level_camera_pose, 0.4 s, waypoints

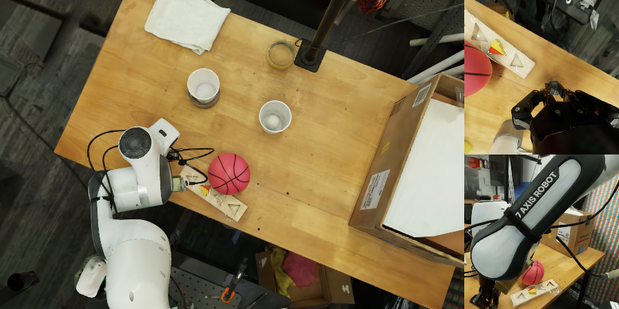R -209 1322 158, -1 100 1, -100 -1 -5, 25. Camera 1361, 0 99 13, 100 0 0
R448830289499600501400499495025

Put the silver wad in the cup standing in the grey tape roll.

R456799302500600499400499496014
